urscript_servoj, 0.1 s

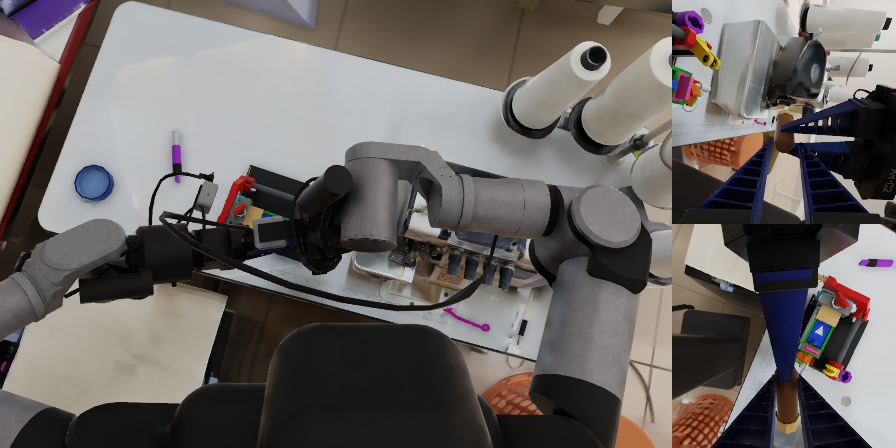R joints -77 -37 62 -110 -80 75 -103, 286 58 229, -8 41 -91, 99 16 -2, 22. L joints -34 81 -64 -114 -12 -29 -62, 284 78 232, 19 -91 -37, 9 -36 93, 31. Camera 145 -1 1159, 18 0 -98, 0 -100 0
servoj([-1.3358, -0.6531, 1.0818, -1.9240, -1.4047, 1.3169, -1.7912]) # right
rq_move(201) # right
servoj([-0.5908, 1.4088, -1.1198, -1.9910, -0.2137, -0.5017, -1.0781]) # left
rq_move(179) # left

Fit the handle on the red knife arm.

rq_move(255) # right
servoj([-0.6117, 1.3851, -1.1360, -1.9895, -0.2293, -0.4748, -1.0908]) # left
rq_move(178) # left
